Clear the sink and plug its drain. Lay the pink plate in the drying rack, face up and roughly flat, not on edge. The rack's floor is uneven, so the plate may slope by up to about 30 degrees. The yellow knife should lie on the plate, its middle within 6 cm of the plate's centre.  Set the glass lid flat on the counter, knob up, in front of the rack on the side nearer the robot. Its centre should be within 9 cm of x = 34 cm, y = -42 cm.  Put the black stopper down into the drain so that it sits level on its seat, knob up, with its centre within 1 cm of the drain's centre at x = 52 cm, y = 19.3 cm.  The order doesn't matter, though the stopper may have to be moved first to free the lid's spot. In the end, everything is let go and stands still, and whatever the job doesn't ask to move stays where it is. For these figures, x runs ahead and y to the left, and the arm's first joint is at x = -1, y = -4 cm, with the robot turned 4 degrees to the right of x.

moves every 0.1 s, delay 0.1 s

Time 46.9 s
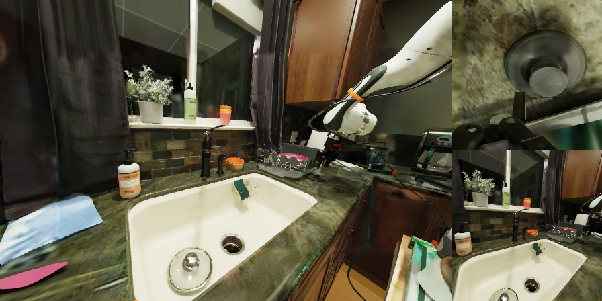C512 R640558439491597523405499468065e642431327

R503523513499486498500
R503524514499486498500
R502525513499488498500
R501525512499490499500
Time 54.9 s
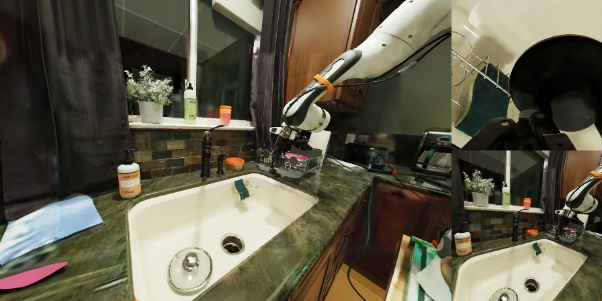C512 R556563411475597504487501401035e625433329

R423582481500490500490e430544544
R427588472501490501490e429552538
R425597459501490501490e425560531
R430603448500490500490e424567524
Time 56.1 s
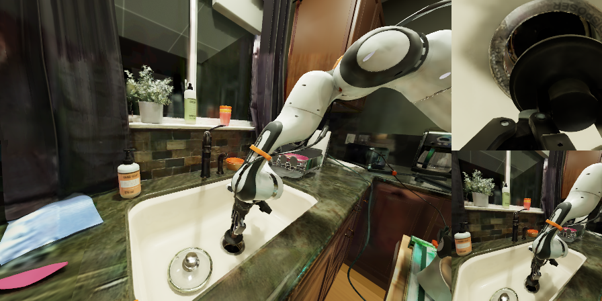C512 R514622379479598497514500401035e581468344

R499502501
R500503501
R500503500
R500503499
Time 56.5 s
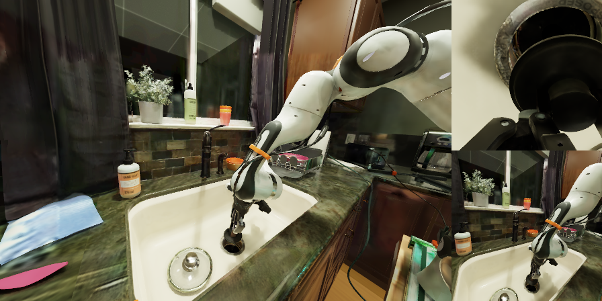C512 R513621380478598498513500401035e581468344

R500503498
R500502499
hold
hold
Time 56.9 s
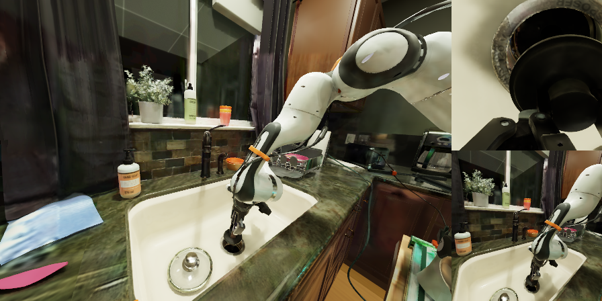C512 R513622379478598498512501401035e580468344

hold
hold
hold
hold
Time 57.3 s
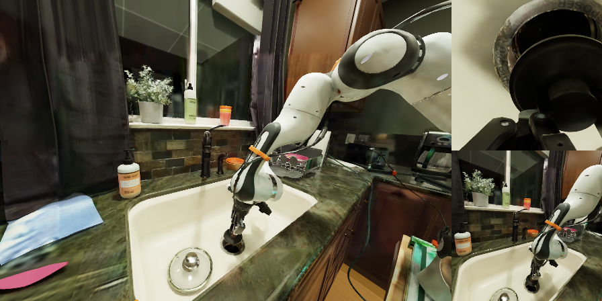C512 R513622380478597498512501401035e580469345

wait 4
R500505500
R500510500
R500516500
R500520500
R499522501
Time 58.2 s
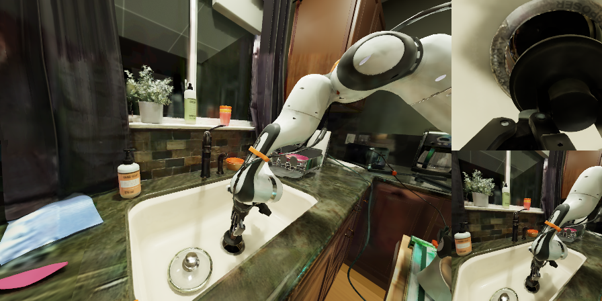C512 R513624379478597497512500401035e580470345

R499522502
R498521502
R498520503
R498519502
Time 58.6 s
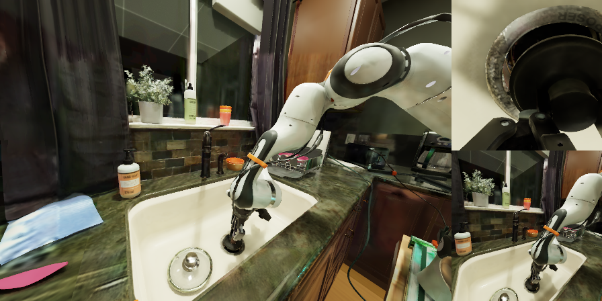C512 R514629379478598497512500401035e579474347

R498519502
R498519502
R498519502
R498520502
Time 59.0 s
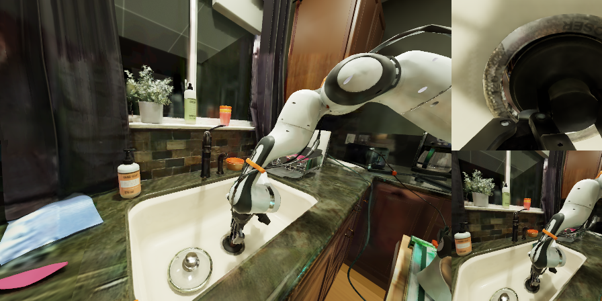C512 R514633379478598497512500401035e578477349

R498519502
R498515502
R498514502
R499512502
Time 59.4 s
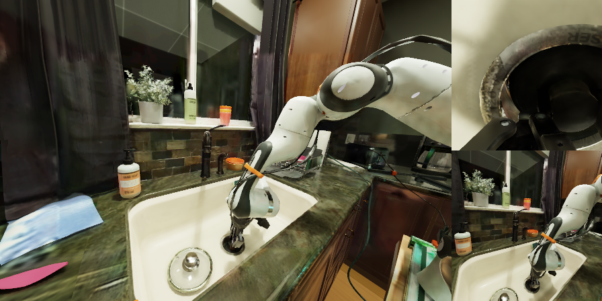C512 R514638379478598497512500401035e577482350

R499512501
R499513501
R499513501
R499511501
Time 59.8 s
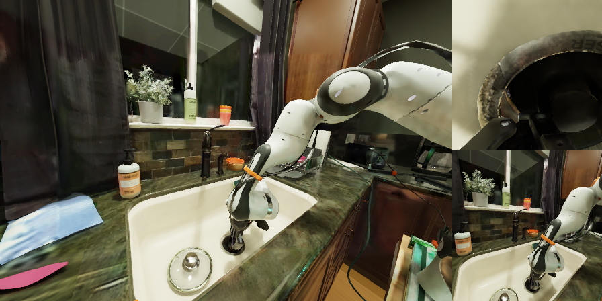C512 R513641379478597497512500401035e576484351

R499508502
R499505502
R500504501
R500503501
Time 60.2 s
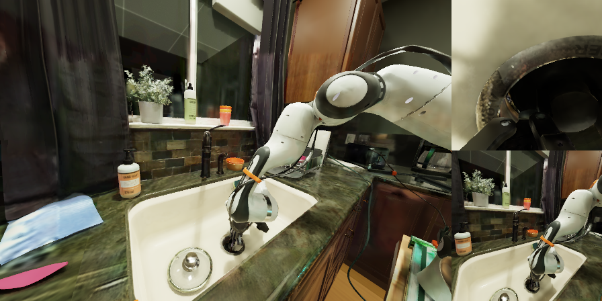C512 R513642379478597497512500401035e576485351

R500503501
R500503501
R500503500
R501503500
R501503500
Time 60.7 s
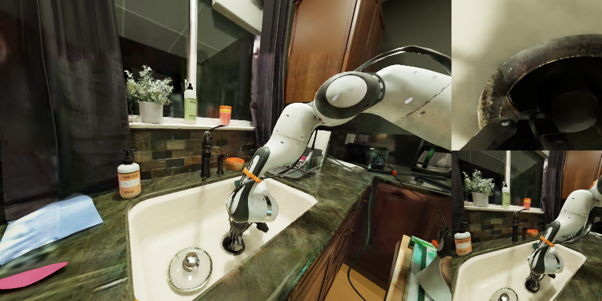C512 R513642379478597498512501401035e576486352

R501503500
R501503500
R501503500
R501503500
R501501500
R501499500
R501499500499500500514
R501499500499500500511
R501499500499500500511
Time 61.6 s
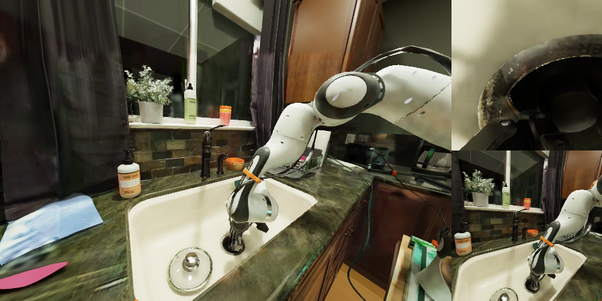C512 R513643379477597498512501401038e576486352

R500498500499500500505
R498495500
R498495499
R499495499
R499495499
R500495499
R500496499
